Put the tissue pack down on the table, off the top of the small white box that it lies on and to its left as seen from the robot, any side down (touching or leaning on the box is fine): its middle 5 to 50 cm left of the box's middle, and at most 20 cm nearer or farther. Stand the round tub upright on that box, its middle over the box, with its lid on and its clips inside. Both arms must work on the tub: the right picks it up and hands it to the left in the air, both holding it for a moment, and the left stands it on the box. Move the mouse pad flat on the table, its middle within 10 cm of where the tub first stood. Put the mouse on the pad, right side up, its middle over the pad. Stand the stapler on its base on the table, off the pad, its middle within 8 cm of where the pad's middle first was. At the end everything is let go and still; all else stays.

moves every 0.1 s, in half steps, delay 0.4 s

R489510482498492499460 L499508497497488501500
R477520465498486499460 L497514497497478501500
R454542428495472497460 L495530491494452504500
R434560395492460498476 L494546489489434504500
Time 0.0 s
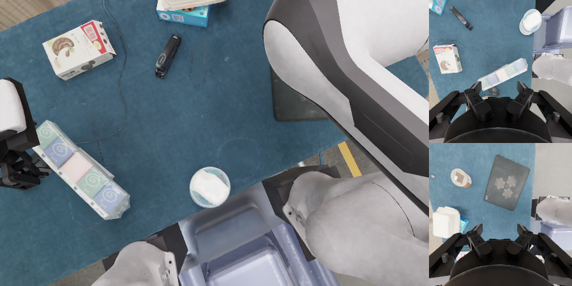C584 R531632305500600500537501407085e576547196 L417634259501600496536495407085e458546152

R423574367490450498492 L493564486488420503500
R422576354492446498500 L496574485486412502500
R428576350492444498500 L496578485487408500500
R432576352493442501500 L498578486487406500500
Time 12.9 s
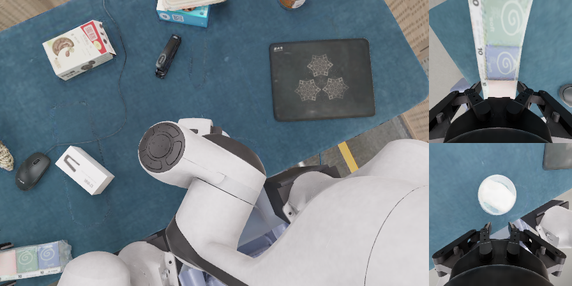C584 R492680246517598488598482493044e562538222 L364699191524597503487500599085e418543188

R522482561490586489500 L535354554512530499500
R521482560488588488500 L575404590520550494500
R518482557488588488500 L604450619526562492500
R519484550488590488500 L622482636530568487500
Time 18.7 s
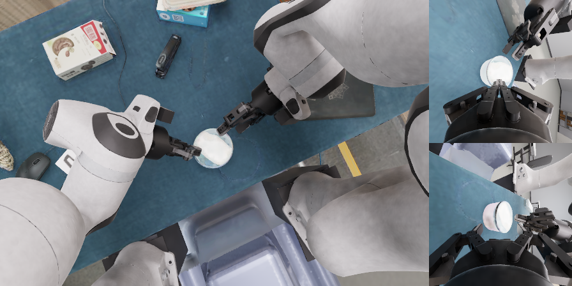C584 R502687273433556451445419482085e552543255 L484684261565576490567437461001e449539200

R496522494 L492548490495502502499
R496522494 L482546487494502504499
R499520493 L474546484494502504499
R498516495 L465546480494502504499
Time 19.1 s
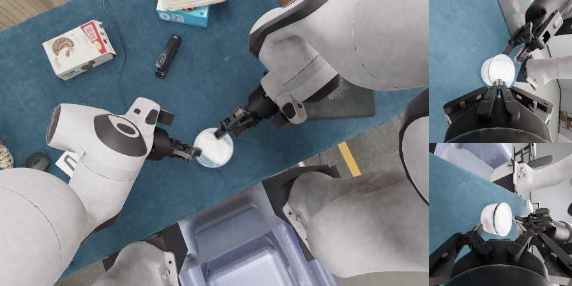C584 R501687271434556450445419482085e551543256 L484686261566575491567437461001e448540203

R497510501 L457544478494504504499
R495504506 L450544475494504504499
R496498509 L445542472495504506499
R497496507 L437542469495504506499
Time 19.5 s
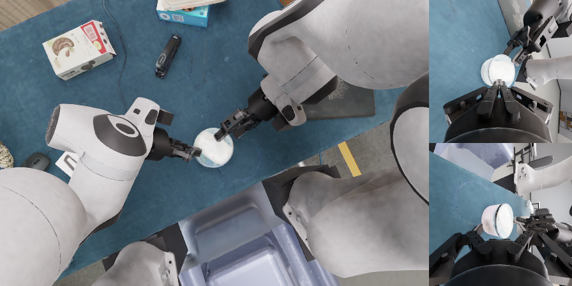C584 R501689270434556450445418482085e550544257 L484686261566575491567437461001e448540203

R498494504 L444542470494504508499
R500496500 L453540469494506508499
R501496498 L463540470494506508499
R501496498 L472538470492508507499
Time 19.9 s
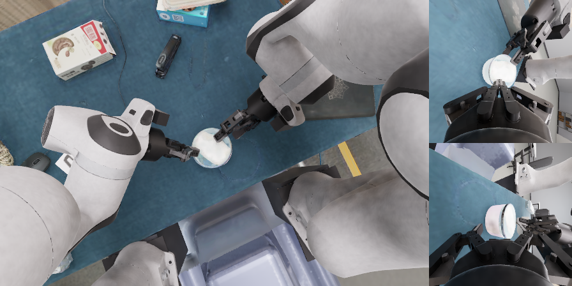C584 R501691270434556450445418482085e549545260 L482686261567573492566435461001e447540204

R501496498 L479536470492508507499
R501496498 L480534471492508507499
R501496498 L480534471493508506499
R501496498 L480534471493508506499
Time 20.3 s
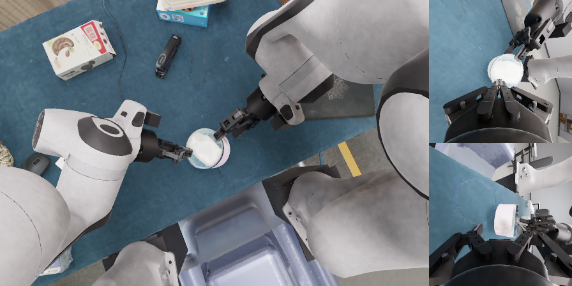C584 R501691270434556450445418482085e549545260 L478687261567574493567436461001e446540204

R501496498 L480534471493508506499
R501496498 L480534471492508507499
R501496498 L480534471492508507499
R501496498 L480534471492508507499
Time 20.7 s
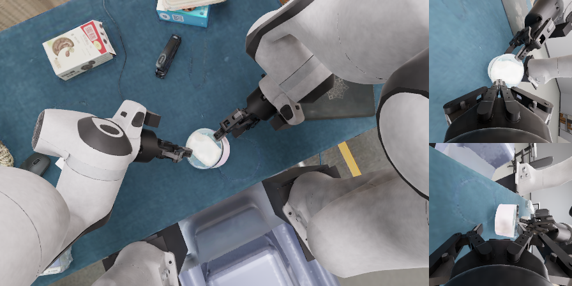C584 R501691270434556450445418482085e549545260 L478687261567574493567436461001e446540204

R501496498 L480534471492508507499
R501496498 L480534471492508507499
R501496498 L480534471492508507499
R501496498 L480534471493508506499
R501496498 L480534471493508506499
R501496498 L480534471493508506499
R501496498 L480534471493508506499
R501496498 L480534471492508507499
R501496498 L480534471492508507499
L480534471492506507499
L480534471491506505499
L480534471491506505499
L483534470491506505499
L483534470491508505499
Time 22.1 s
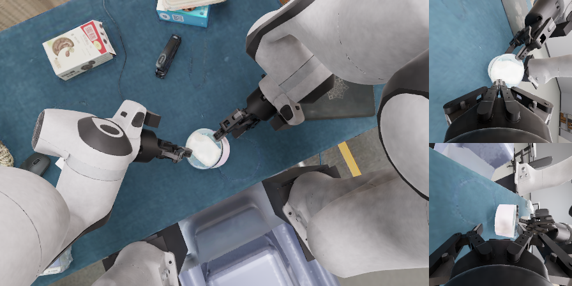C584 R500690270434555450445418482085e549544259 L478687261567574493567437461002e446540204

L483534470491508505499
L483534470491508505499
R492500494495500506500 L483534470491508505499
R479498488489502510500 L483534470491508505499
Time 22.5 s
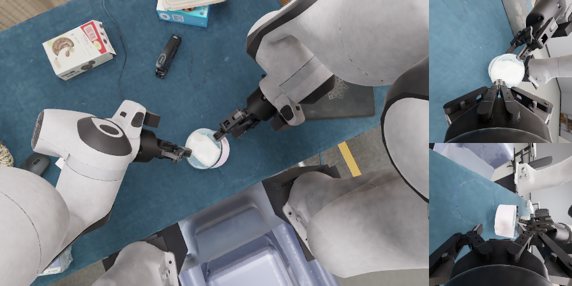C584 R500690270434555450445418482085e550544259 L478687261567574493567437461002e446540204

R470498484483502514500 L483534470491508505499
R466504484479504517500 L483534470491508505499
R462510487479506517500 L483534470491508505499
R459518492476508518500 L483534470491508505499
R469524501483506512500 L483534470491506505499
R476528509491506509500 L485534471491506505499
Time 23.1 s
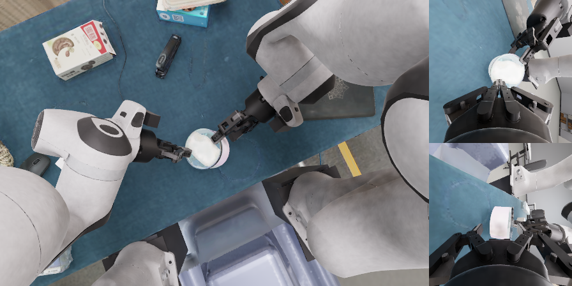C584 R498687267432550447449415485085e549544259 L478687261567574493567437461002e446540204

R483530512497504507500 L485534471491506505499
R485526513499504506500 L485534471491508505499
R487522514499504506460 L485532471491508505499
R487522514499504506460 L485532471491508505499
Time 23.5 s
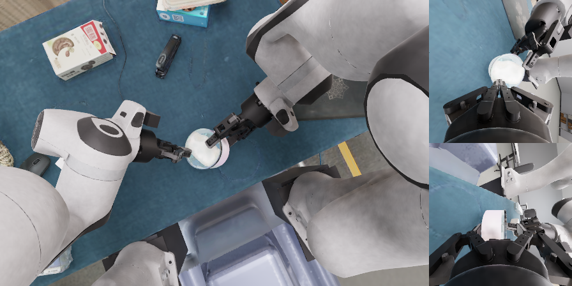C584 R495686264428541444454411495085e548546262 L477687261566574493567437461002e446540204

R490522511497502505460 L485532471491508505499
R492520503498500504460 L487532470491506505499
R490514498497500503460 L494528471492508503499
R491512496497500501460 L492526474492506503499
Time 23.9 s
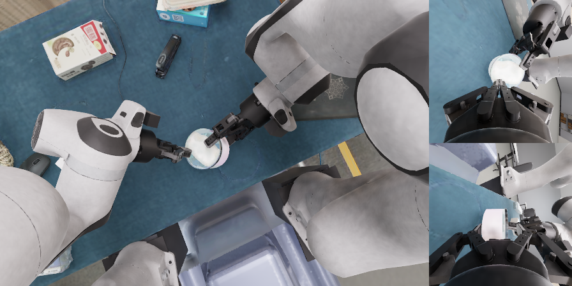C584 R494686265427540444455411496074e547547265 L477687261566575493567437461002e446540204

R491510496497500501460 L492526474492506503499
R491510496 L492526474492506503499
R491510496 L492526474492506503499
R491510496 L492526474492506503499
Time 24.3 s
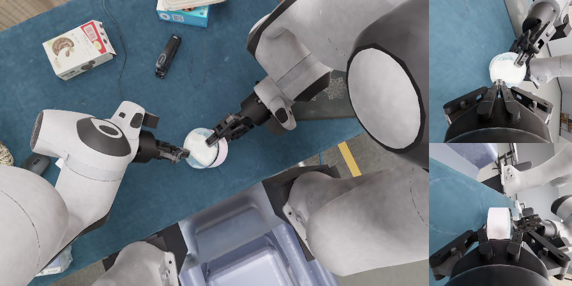C584 R494688266426538445456410496052e546549267 L476688260566575493567437461002e446540204

R491510496 L492526474492506503499
R491510496 L491500481492506503499
R491510496 L491472487492506503499
R491510496 L478448490487500485540
R492510498 L466424493482490467540
R496484498499498506490 L448418498478478448540
R501458498499498513490 L433424502473470435526
R495430502498500528490 L436434506472468427540
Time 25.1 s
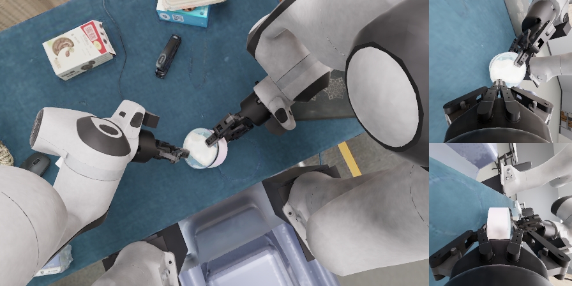C584 R494688266426538445457410496052e546549268 L476687260566575491567437461002e445540204

R491408505495500540490 L444448512470470422540
R485396513495500555490 L463458523471474420540
R483392518493500563490 L476462533471476420527
R486408516493500558490 L487472538476480432515
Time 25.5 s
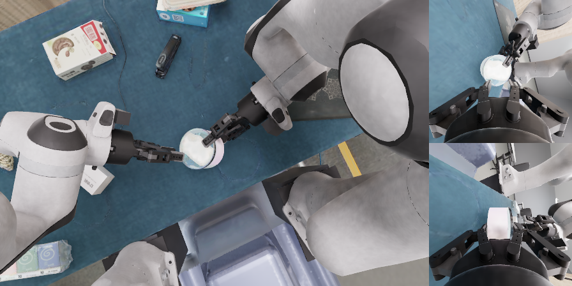C584 R491686266424534444460408498052e546550269 L471676259583555492552418474043e440541204

R492430512493498549490 L494476541479482444500
R501462503495496531490 L497482536488488464500
R506480496497494516490 L496484527495494478500
R509488491498494508490 L494484522499496488500
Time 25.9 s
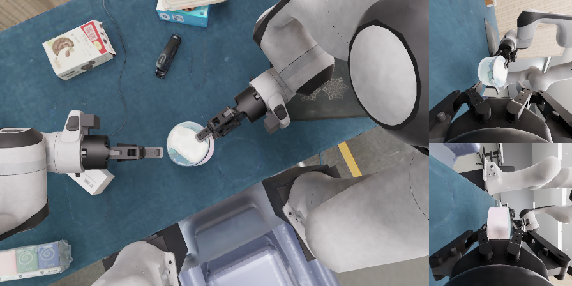C584 R486672268417511445487401501052e548550271 L466668260598520501520402493083e428546215

R511484490500494504490 L493482519500496491500
R511482490498494504490 L495482515501496494500
R512480492499494502490 L496482514501496494500
R512482492 L495486511
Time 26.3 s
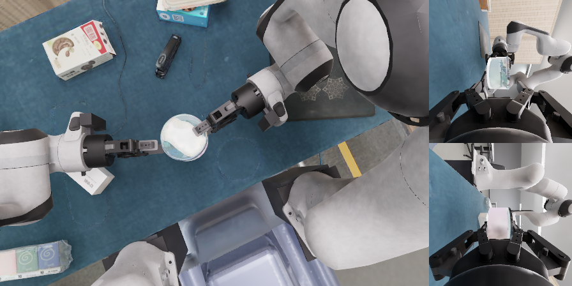C584 R484668270416496446503400503052e547554277 L466668263600503505503400500085e420553225

R511486496 L496492509
R507488499 L497496505
R503490499
R501492498
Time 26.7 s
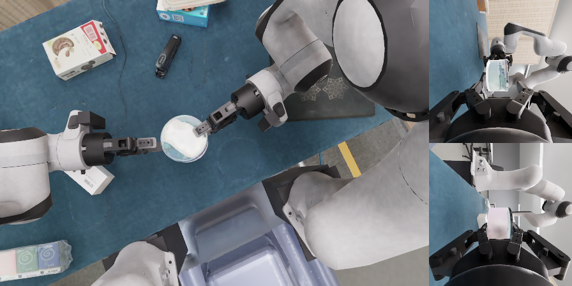C584 R485667269417494445504400504052e547555278 L465666264600501506501400500085e420553225

R499492497
R499494497
R500498496
R501500494
